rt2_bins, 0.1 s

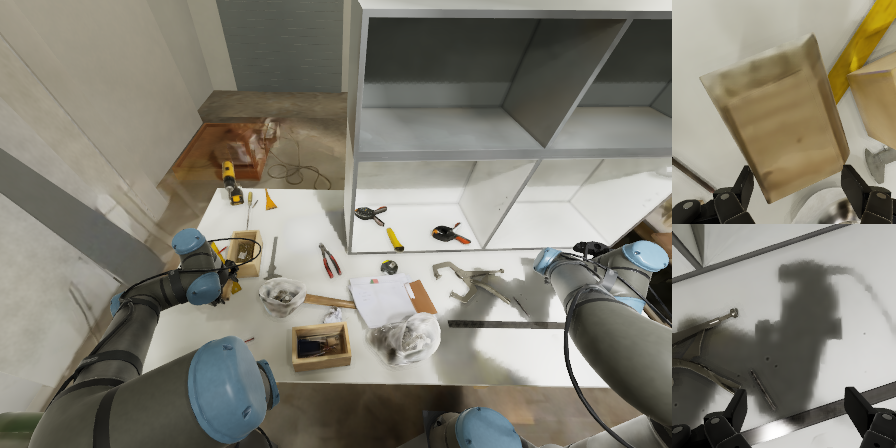R 432 -748 160, 33 -8 -94, -24 -97 0, 88. L 378 382 117, 11 -3 -99, 95 -29 11, 80. Camera -88 1 966, 69 2 -73, 4 -100 1

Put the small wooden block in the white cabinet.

0 128 128 128 128 128 128 1 146 101 136 128 127 95 141
